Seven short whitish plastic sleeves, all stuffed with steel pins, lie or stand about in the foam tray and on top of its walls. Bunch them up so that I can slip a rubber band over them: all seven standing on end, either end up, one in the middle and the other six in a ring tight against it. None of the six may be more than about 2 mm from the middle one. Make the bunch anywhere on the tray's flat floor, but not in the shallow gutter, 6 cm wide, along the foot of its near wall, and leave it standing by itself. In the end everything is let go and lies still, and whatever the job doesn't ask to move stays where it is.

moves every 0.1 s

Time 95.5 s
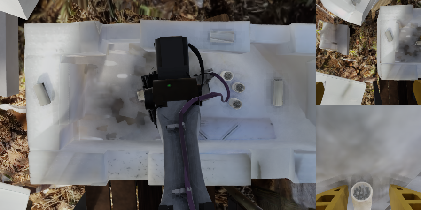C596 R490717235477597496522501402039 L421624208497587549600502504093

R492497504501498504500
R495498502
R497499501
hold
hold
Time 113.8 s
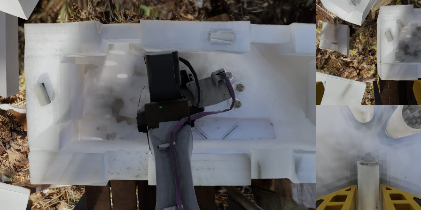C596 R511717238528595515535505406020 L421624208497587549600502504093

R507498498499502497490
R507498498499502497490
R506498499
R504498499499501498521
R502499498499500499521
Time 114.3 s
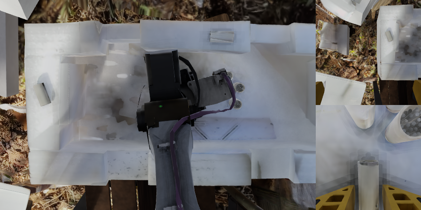C596 R513716239531594516534505406032 L421624208497587549600502504093

R501500497499500500515
R500501495
R500501495
R500501496
R499501495500500494500
R498500495502500487500
R498499495504500481500
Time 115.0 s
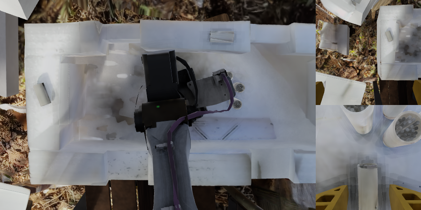C596 R513715238537591517534503406039 L421624208497587549600502504093

R495499495506500478500
R497500498508500477500
R501500500510502476500
R502500501511502475500
R502500501512502475500
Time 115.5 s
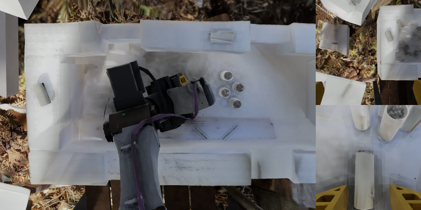C596 R512716237560576523536500407039 L421624208497587549600502504093

R501500500511501475500
R501499500511501476500
R502498501509501482500
R502497503507501490500
R502497503505501495500
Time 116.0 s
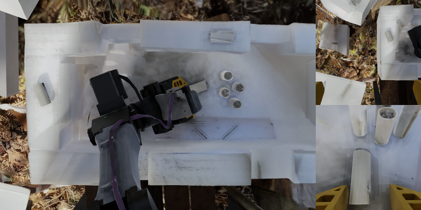C596 R512716236575560529536500407039 L421624208497587549600502504093

R501497504504501497500
R501498504504500498500
R500499504503500498500
R500499503
R499500502
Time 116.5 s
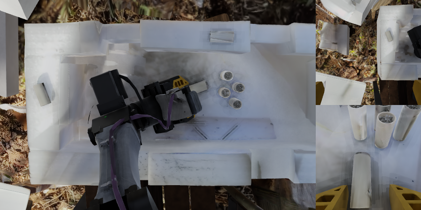C596 R513715237576557530535501406039 L421624208497587549600502504093

R499500502
R498500502
R498500502
hold
hold
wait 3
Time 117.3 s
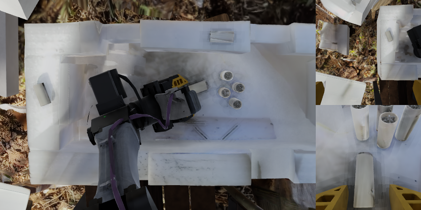C596 R513715238576557531535503407039 L421624208497587549600502504093

hold
R499501501
R497501503
R497501502
hold
R500501497
R501501496
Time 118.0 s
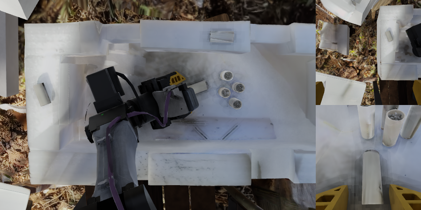C596 R512716239576557532536504407039 L421624208497587549600502504093

R501501496
R501500496
R501500496
R501500497
R501500497
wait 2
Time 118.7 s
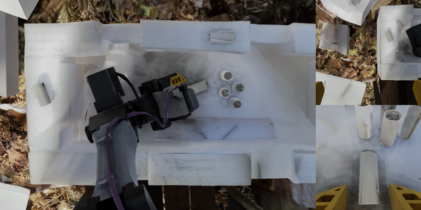C596 R512716238576557531535503407039 L421624208497587549600502504093

hold
R500500499500500500473
R500500500500500501473
R500500500500500500485
R500500500500500500493
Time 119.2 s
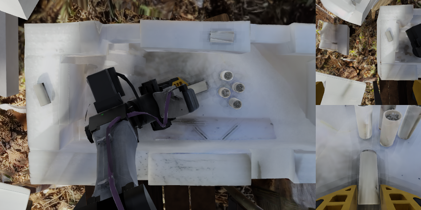C596 R512716238577557531535503407020 L421624208497587549600502504093

R500500500500500500493
R500500500500500500493
R501492500499499501490
R501483501499498502490
R502480505498493505490
R503476508498488509490
R502475515499483511490
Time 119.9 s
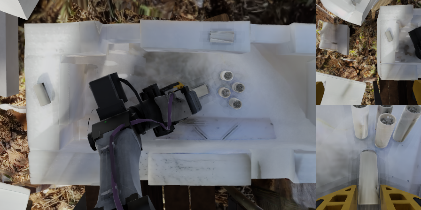C596 R513714236573561531541497409020 L421624208497587549600502504093

R501476523501481513490
R498478526501480513490
R496480526500478513490
R495479523500477513490
R495478522501477513490
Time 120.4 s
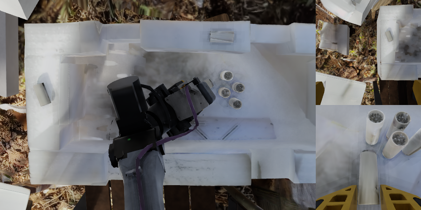C596 R514710237557573538559495420020 L421624208497587549600502504093

R494477521500476513490
R494476520500474513490
R494476518499472513490
R494476515498471513490
R493476514498470512490
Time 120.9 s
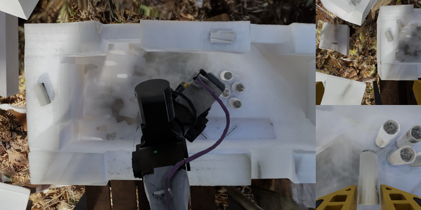C596 R514707238538583540577496436020 L421624208497587549600502504093

R492477511497469512490
R492479506495469510490
R493480503494469510490
R492479504494468509490
R493475507495468509490
